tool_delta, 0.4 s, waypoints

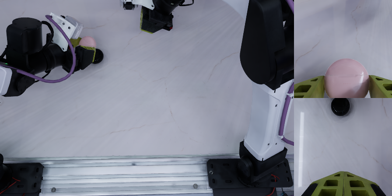R -8 578 461, -49 87 -2, -3 1 100, 0. L -169 624 434, 59 50 64, 76 -7 -65, 50. Camera 706, 0 91 41, 100 0 0

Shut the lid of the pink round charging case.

R500500499500500500500 L468464491533479475459
